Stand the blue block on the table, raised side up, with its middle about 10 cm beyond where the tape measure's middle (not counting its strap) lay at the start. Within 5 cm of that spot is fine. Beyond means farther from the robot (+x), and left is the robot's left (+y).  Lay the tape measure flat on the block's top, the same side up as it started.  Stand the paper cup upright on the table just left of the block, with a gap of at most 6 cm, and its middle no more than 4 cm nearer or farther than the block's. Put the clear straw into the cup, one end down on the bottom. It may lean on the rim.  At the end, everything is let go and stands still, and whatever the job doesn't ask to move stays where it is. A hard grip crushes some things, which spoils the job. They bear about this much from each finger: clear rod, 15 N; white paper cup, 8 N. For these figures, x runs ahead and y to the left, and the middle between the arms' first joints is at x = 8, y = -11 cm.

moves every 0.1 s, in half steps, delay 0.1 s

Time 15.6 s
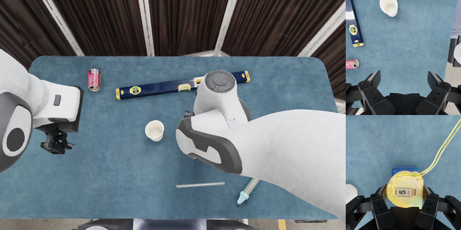C569 R527692310500600499598500480062e554549230 L435637289501600502500502400085e435554169

R501504503
hold
hold
hold
R501498503500500500523
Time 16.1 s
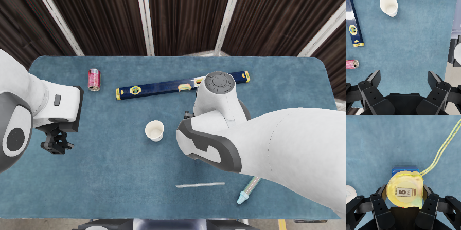C569 R527693310500600500598500480062e554550232 L435637289501600502500502400085e435554169

R499498502500500500523
R500494500500500500523
R499494497500500500514
R492472498
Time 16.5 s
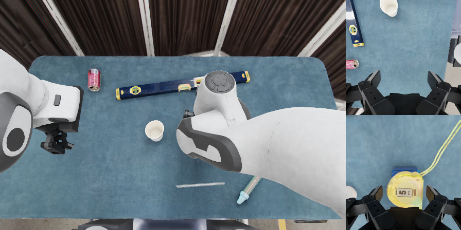C569 R527693310500600500598500480083e554550231 L435637289501600502500502400085e435554169

R482452496500502500500
R456450495498512499500
R437466492498520499500
R430480492497520501500
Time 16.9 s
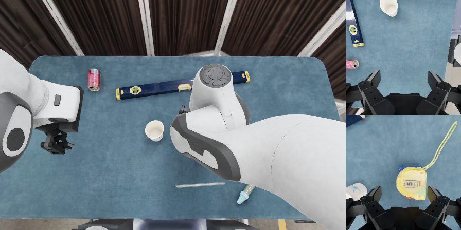C569 R523685310500600500597500476085e553548226 L435637289501600502500502400085e435554169

R433488494500520500500
R433490494500522500500
R427498493500520500500
R455498496498512499500
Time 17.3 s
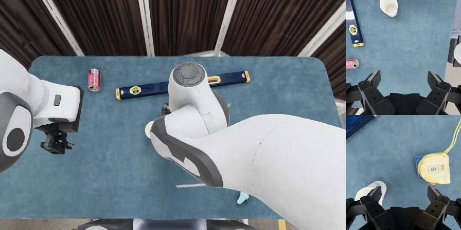C569 R506682309500600500591500459085e550548226 L435637289501600502500502400085e435554169

R458502500498512499500
R453508497500518500500
R438510495500516500500
R461506495500510500500
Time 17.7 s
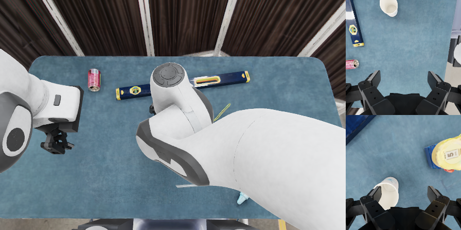C569 R496683308500600500586500449085e548550230 L435637289501600502500502400085e435554169

R476504502500508500500
R478508498500508500500
R472510497
R478508498500504500500
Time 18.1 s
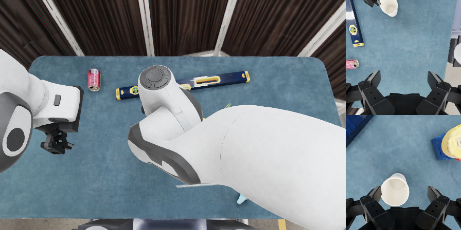C569 R490685308500600500583500444085e546551233 L435637289501600502500502400085e435554169

R486504501500506500500
R488502500
R488504497
R487506499500502500500
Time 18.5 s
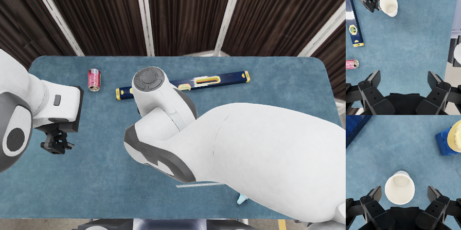C569 R487686308500600500582500442085e545552235 L435637289501600502500502400085e435554169

R485506498
R487504499500502500500
R495502501
hold
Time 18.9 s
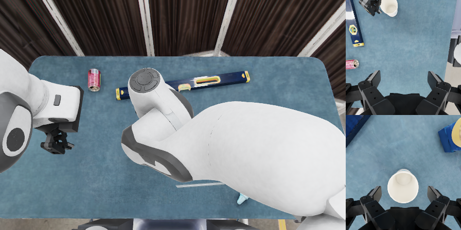C569 R484687307500600500581500441085e544553236 L435637289501600502500502400085e435554169

hold
hold
hold
R496516495
R492532493
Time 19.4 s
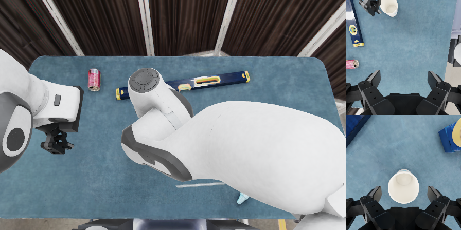C569 R484687308500600500581500441085e544553237 L435637289501600502500502400085e435554169

R493528496
R497524498
R500518500
R497526498
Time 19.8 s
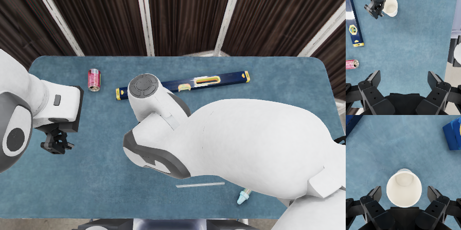C569 R483692307500600500581500441085e543555240 L435637289501600502500502400085e435554169

R498520499
R499510502
R499508502
R498514499
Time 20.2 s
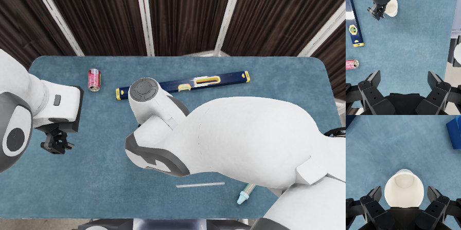C569 R483696306500600500581500441085e542556242 L435637289501600502500502400085e435554169

R500516500
R501512503
R499510502
R499508502500500500476
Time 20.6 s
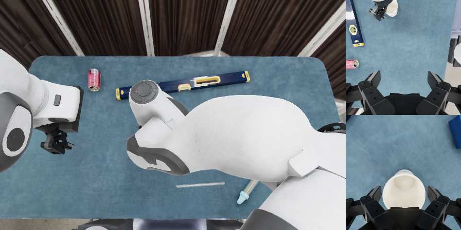C569 R483699306500600500581500441085e542557244 L435637289501600502500502400085e435554169

R500506500500500500476
R500500500500502500480
R500500500500500500490
hold
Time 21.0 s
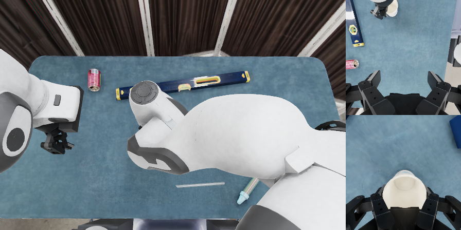C569 R483700306500600500580500441061e541558245 L435637289501600502500502400085e435554169

hold
hold
R511478502
R521456504
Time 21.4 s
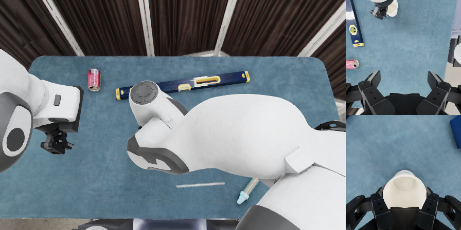C569 R483699306500600500581500441061e542557244 L435637289501600502500502400085e435554169

R549452504
R562470502
R551492501
R537504504
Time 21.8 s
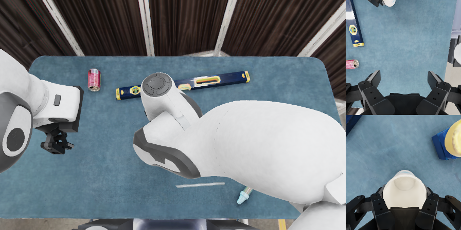C569 R493692308501600500581499441061e546553238 L435637289501600502500502400085e435554169

R529508502
R534512502
R522506502
R509508501
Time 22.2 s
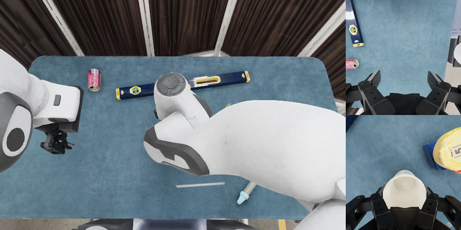C569 R500694309500600500581500441061e547553238 L435637289501600502500502400085e435554169

R505514499
R509518501
R508516502
R505510503
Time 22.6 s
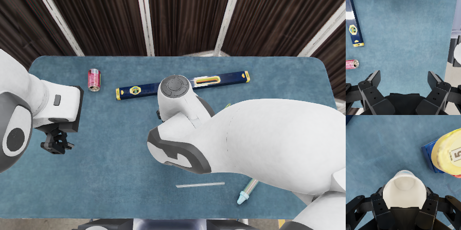C569 R501696309500600500581500441061e548554239 L435637289501600502500502400085e435554169

R504510500
R503514499
R502514501
R500508500
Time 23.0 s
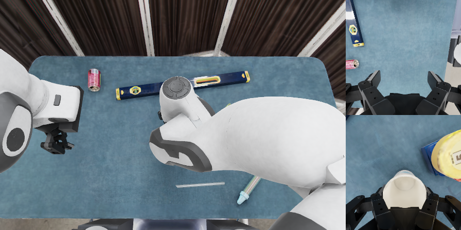C569 R502699309500600500581500441061e548554241 L435637289501600502500502400085e435554169

R499500502
hold
hold
hold
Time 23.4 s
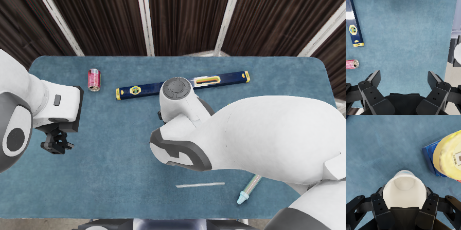C569 R502699309500600500581500441061e547555241 L435637289501600502500502400085e435554169

hold
R501500498500500500524
R501498498500500500524
R500496500500500500521
R500492500500500500511
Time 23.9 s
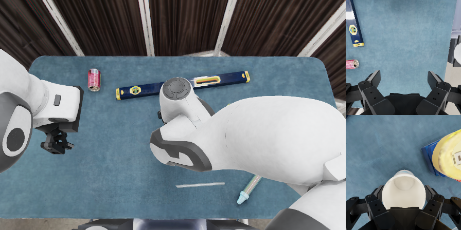C569 R502699309500600500581500441078e548554241 L435637289501600502500502400085e435554169

R501470498
R500450496
R507434474502510497500
R512436453505518491500
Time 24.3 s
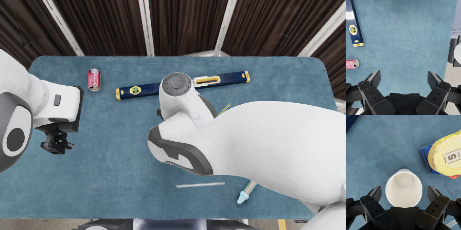C569 R503692309501600500580500440085e548552235 L435637289501600502500502400085e435554169

R517458438507524485460
R517476438509528482460
R519496441510530480460
R520500440510530483460
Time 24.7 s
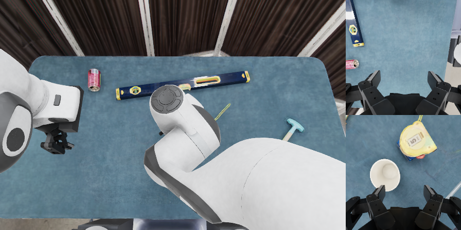C569 R506684297512599504567495426067e549547219 L435637289501600502500502400085e435554169

R521502435510532483465
R521506435510530483475
R518516436511530481484
R518520436510530483494
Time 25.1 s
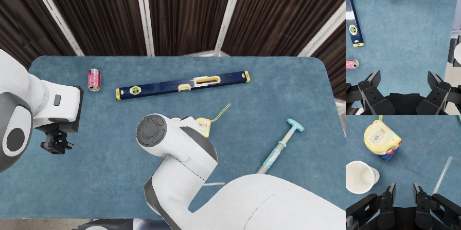C569 R510685283526596507547494412030e549546210 L435637289501600502500502400085e435554169

R519526439509530482500
R519528439510530483500
R510520464506516490500
R508524467505514491500
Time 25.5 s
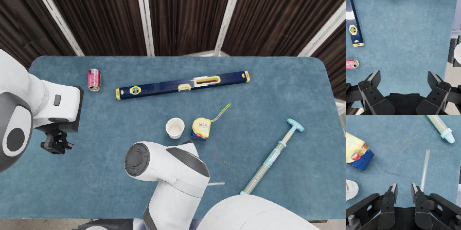C569 R514690271539592507526496404027e548546209 L435637289501600502500502400085e435554169

R510526469505518491500
R508532463503516490500
R503526472504512493500
R504518482503508495500
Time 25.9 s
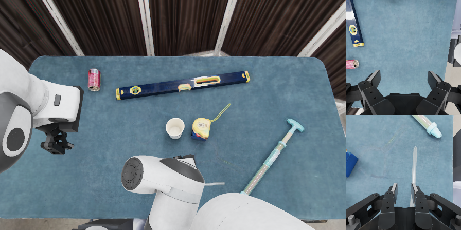C569 R517695264545589505515498401027e546547213 L435637289501600502500502400085e435554169

R503518480500506496500
R502516485500506496500
R502514489502506497500
R499508495
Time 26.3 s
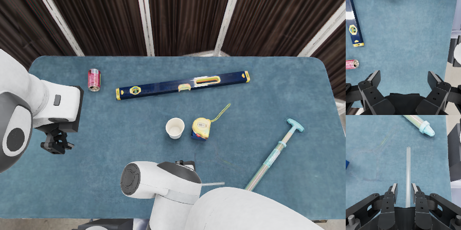C569 R518698260549587504510499400027e544547217 L435637289501600502500502400085e435554169

R500508493
R501508491500502500500
R500512488501504498500
R499512490
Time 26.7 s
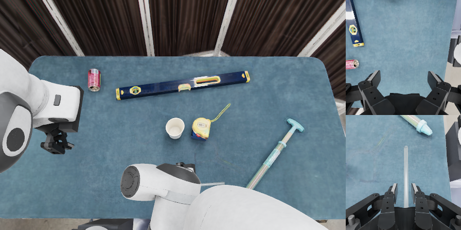C569 R518699259550587504507500400027e544548218 L435637289501600502500502400085e435554169

R499508495
hold
hold
hold
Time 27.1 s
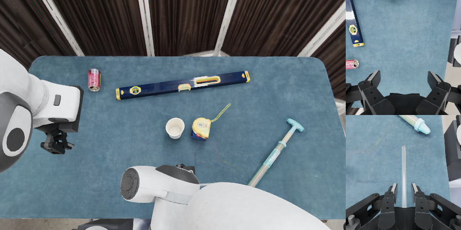C569 R518700258550586504507500400027e543548220 L435637289501600502500502400085e435554169

R500514500
R502524501
R502528501
R500520504
R500514504
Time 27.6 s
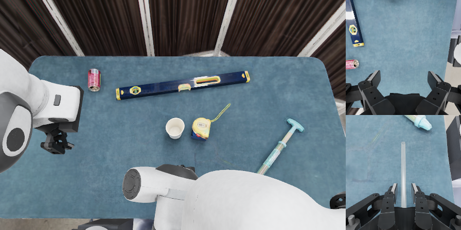C569 R519704258550587504507500400027e542550226 L435637289501600502500502400085e435554169

R500514500
R500514500
R499512502
R499510502
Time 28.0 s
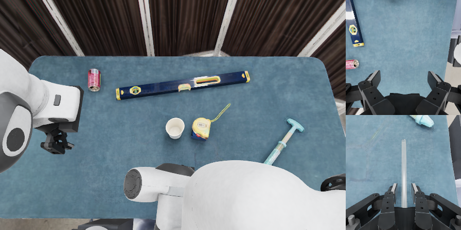C569 R519707258550587504507500400027e542551229 L435637289501600502500502400085e435554169

R500508500499500502484
R500506500499500502484
R500502500500500500488
hold
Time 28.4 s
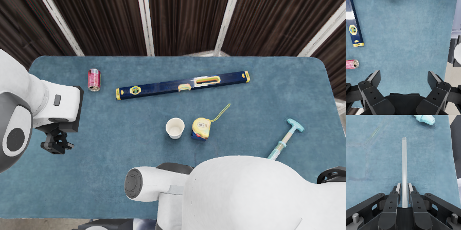C569 R519708258550587504507500400012e542551231 L435637289501600502500502400085e435554169

hold
hold
R492482509497498505500
R485460517497496510500
R473430528494494522500
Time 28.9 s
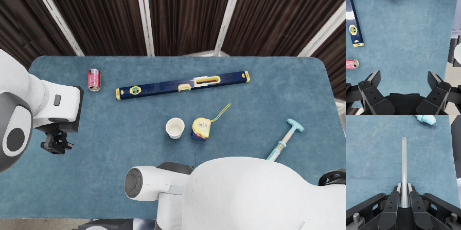C569 R517706260548588503508499400011e542550227 L435637289501600502500502400085e435554169

R470420526493492531500
R466418533490492536500
R465422538488492535500
R460428543487492537500
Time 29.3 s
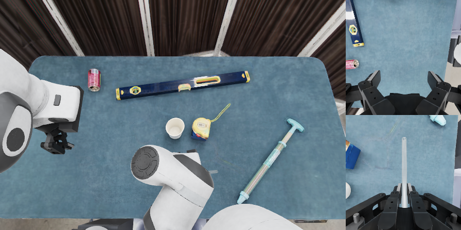C569 R512692266531595502513498401011e548546207 L435637289501600502500502400085e435554169

R461430549488492535500
R462432552490492536500
R459434552490490536500
R462438552490490536500
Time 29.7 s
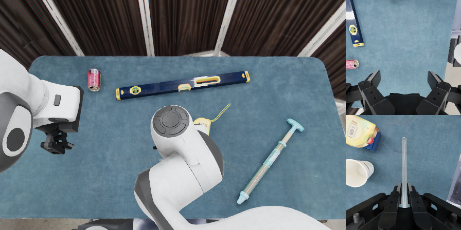C569 R504677278505600496520495402011e553545200 L435637289501600502500502400085e435554169

R463442553488490535500
R465450554487490537500
R469456554489490538500
R476462551489490538500
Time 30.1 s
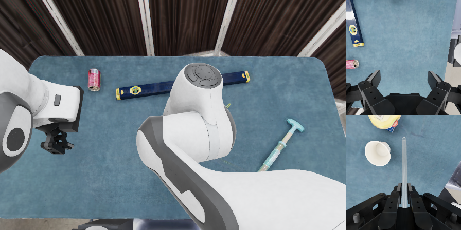C569 R496664291477597488529495404011e555545205 L435637289501600502500502400085e435554169

R479464546489490538500
R485474544489490538500
R491482541492490537500
R502494532492490537500
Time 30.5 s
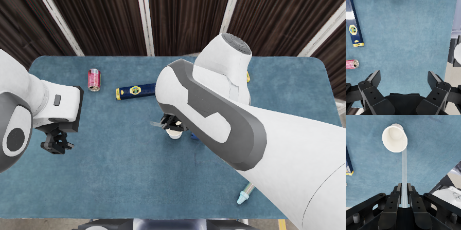C569 R494658301457588480536496407011e555545214 L435637289501600502500502400085e435554169

R505500526492492537500
R505532515494494522500
R499558506497496510500
R489548498
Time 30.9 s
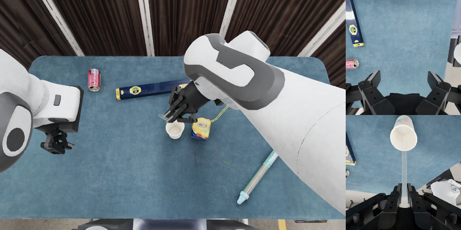C569 R496662306440575472541499409011e554548226 L435637289501600502500502400085e435554169

R492536502
R498528503
R496536500
R494524499
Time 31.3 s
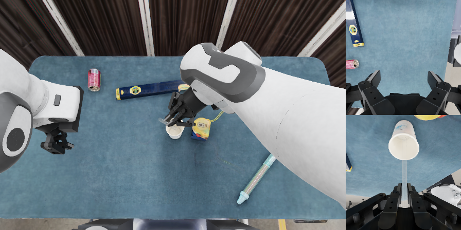C569 R496671307440575472542499409011e552550232 L435637289501600502500502400085e435554169

R493514500
R493510500
R496518500
R494516499
